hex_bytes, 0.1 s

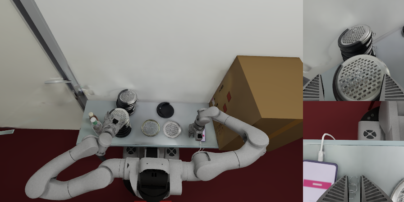R 347 1272 473, 0 100 0, -100 0 0, 24. L -218 1074 529, 3 62 78, 86 38 -33, 119. Camera 1295, 2 85 53, 100 -3 0

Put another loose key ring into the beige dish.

80A7FE813800800800CB7800800800800800800025
